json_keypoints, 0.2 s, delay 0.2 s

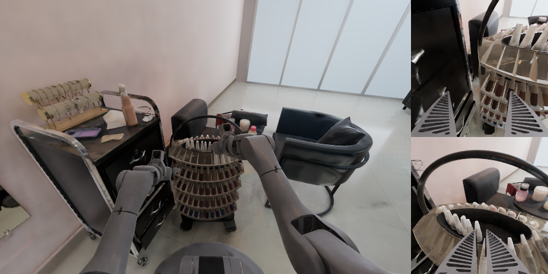R 591 -18 791, 77 27 -58, 30 -95 -5, 18. L 516 231 690, 77 2 -64, 1 -100 -1, 119. Base. Camera -115 23 1314, 83 1 -55, 1 -100 1
{"right": {"points": [498.5, -50.2, 860.8, 585.2, 0.4, 792.4, 596.6, -36.0, 790.6]}, "left": {"points": [423.8, 229.3, 766.4, 517.0, 161.7, 689.0, 515.7, 300.8, 691.0]}, "base": [0.0, 0.0, 0.000]}

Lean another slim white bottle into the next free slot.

{"right": {"points": [495.6, -44.9, 835.4, 595.5, 11.7, 795.5, 608.6, -25.7, 795.0]}, "left": {"points": [423.7, 229.3, 766.2, 516.8, 161.7, 688.8, 515.5, 300.8, 690.8]}, "base": [-0.1, 0.0, 0.000]}
